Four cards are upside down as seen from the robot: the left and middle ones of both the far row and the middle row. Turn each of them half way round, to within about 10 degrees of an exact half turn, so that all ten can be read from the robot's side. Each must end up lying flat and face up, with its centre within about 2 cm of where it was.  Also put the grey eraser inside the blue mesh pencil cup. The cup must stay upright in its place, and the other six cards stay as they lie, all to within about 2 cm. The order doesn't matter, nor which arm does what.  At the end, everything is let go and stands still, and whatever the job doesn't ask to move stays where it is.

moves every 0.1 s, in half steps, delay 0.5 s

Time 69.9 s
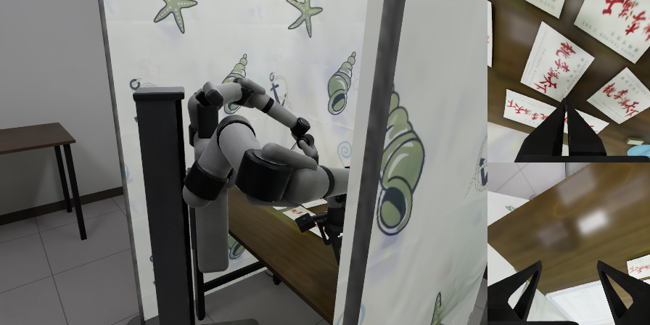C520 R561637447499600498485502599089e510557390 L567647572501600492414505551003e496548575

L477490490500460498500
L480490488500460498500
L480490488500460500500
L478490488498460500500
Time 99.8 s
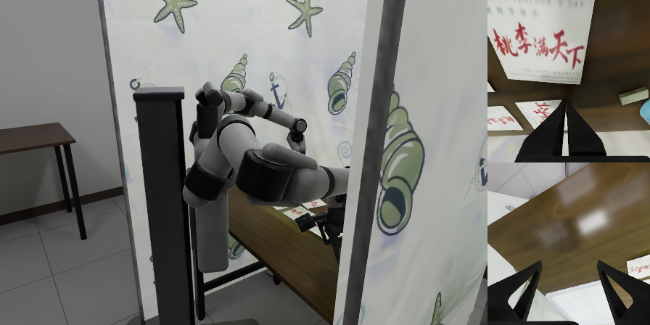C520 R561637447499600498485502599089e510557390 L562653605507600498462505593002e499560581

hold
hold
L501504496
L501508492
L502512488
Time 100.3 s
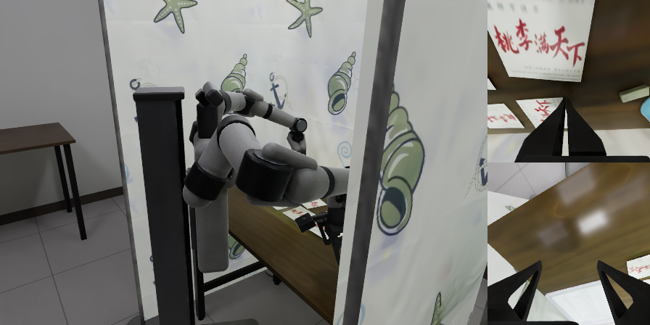C520 R561637447499600498485502599089e510557390 L563652605508600498463505593002e499559581

L502510488
L500510488
L497512491
L497514491
L495516493
L495514493
L495512495
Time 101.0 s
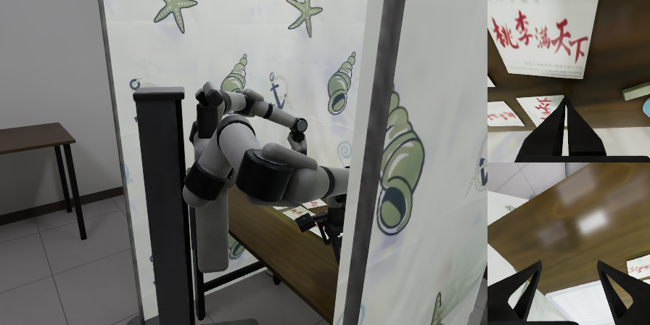C520 R561637447499600498485502599089e510557390 L564652605510600498462505592002e499560581

L494510497
L495508495
L495508495
L495506495
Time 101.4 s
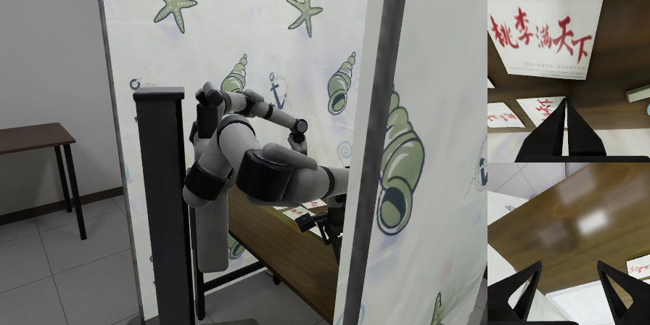C520 R561637447499600498485502599089e510557390 L565653605510599498463505593002e499560581

L495508495
L497506495
L497504495
L496504497
L496504497
L496504497
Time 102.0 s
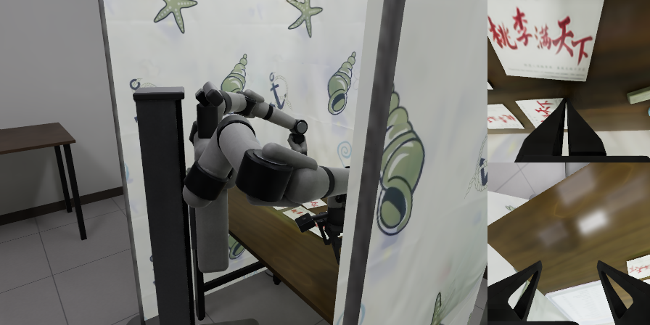C520 R561637447499600498485502599089e510557390 L565654605510599498462505593002e499560581

L496502497
L498502498
L498502498
L498502498
L498502498
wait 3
L497502493500492502500
L496502489500484502500
L493502481500472502500
L492502476500464500500
L493502472500460502500
L492502474500460502500
L494502475500462502500
L496502475498462502500
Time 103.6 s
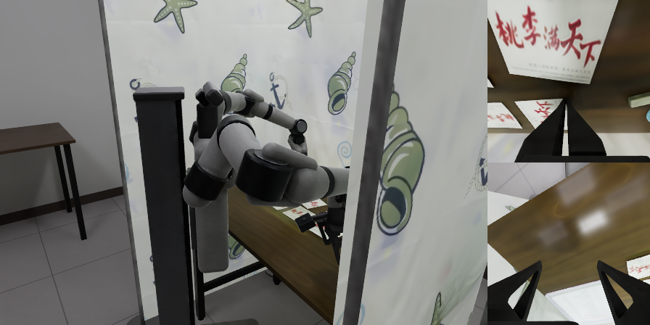C520 R561637447499600498485502599089e510557390 L565654603510600499454505589002e498559581

L498502475500462502500
L499502473500462502500
L501502472500462502500
L502502474500460502500
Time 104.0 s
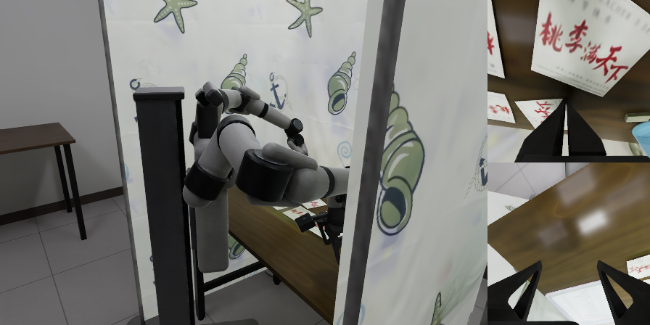C520 R561637447499600498485502599089e510557390 L565654598510599502431506572002e494556581

L504502476500460502500
L504500476498462502500
L506500477498462502500
L508502475500462502500
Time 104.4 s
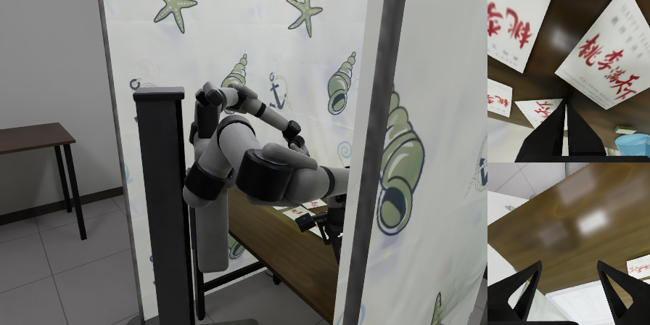C520 R561637447499600498485502599089e510557390 L566654594510599504414506550002e491554581

L513502474500462502500
L513500472500462502500
L515500474498462502500
L517500471498464500500
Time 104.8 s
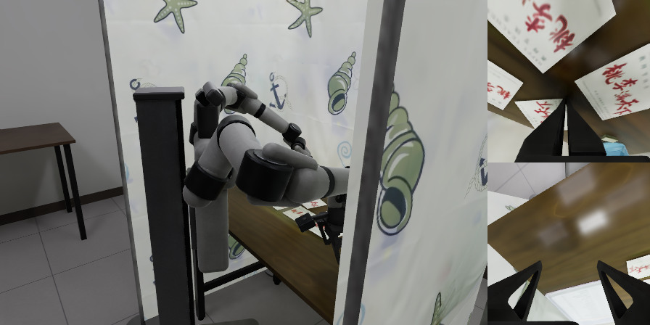C520 R561637447499600498485502599089e510557390 L567654590508599506403507522002e490553581

L521500475498464500500
L522502477498462500500
L520502481498468500500
L516502489498474500500
